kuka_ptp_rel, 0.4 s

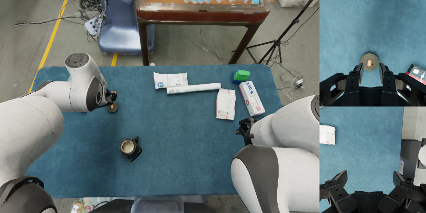R joints 0 -41 0 -153 -1 112 45, 331 -254 313, 1 -1 -100, -100 -1 -1, 85. L joints -6 14 8 -127 -1 141 119, 548 266 124, 0 2 -100, -31 95 2, 30. Camera 234 4 876, 38 1 -93, 4 -100 0

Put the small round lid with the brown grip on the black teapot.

L: PTP_REL {A1 1.01, A2 2.96, A3 -1.05, A4 1.69, A5 0.13, A6 1.11, A7 4.02}
L: GRIP(30.2)
